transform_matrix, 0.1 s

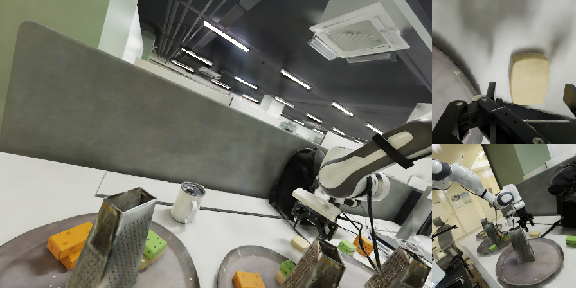R 649 -141 58, 3 -15 -99, 98 21 0, 80. Camera 312 513 346, 88 -45 -16, -37 -86 36
matrix: -0.213 0.977 0.029 0.649 0.966 0.214 -0.147 -0.141 -0.150 -0.003 -0.989 0.058; gripper: 0.080

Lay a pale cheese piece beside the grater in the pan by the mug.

matrix: -0.225 0.974 0.038 0.659 0.962 0.228 -0.152 -0.150 -0.157 0.002 -0.988 0.047; gripper: 0.079
